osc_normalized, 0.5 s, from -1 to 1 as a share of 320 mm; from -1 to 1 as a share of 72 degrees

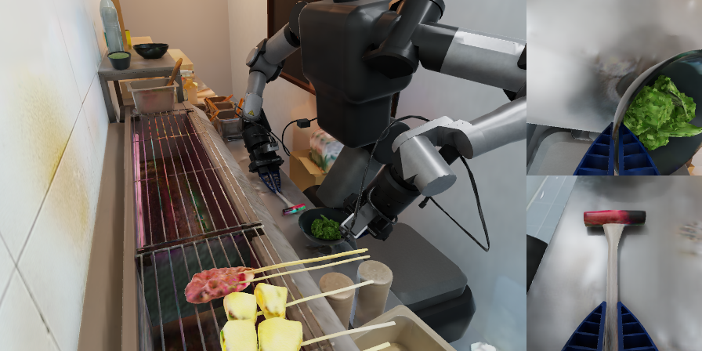R 191 -44 13, -7 79 -60, 100 9 0, 9. L 140 300 63, 22 -40 -89, 45 -77 46, 3. Camera 552 832 583, -30 -83 -48, -94 34 -1

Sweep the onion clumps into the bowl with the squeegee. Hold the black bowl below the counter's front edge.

[0.000, 0.000, 0.000, 0.000, 0.000, 0.000, 1.00, 0.058, 0.006, -0.075, -0.004, -0.001, -0.015, 1.00]
